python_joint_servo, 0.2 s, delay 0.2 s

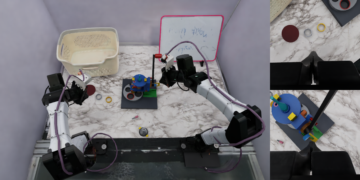R joints 25 78 60 -23 -19 -8, 316 -101 186, 50 60 -62, 70 -71 -12, 0. L joints 17 56 50 -52 39 45, 233 297 176, 58 -46 -67, -62 -79 0, 0. Camera -168 55 940, 49 -1 -87, -1 -100 1
right.servo_j([0.444, 1.360, 1.051, -0.400, -0.337, -0.141])
right.gripper.move(0.000)
left.servo_j([0.303, 0.971, 0.872, -0.912, 0.682, 0.792])
left.gripper.move(0.000)

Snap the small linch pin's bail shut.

right.servo_j([0.359, 1.332, 0.885, -0.168, -0.558, -0.009])
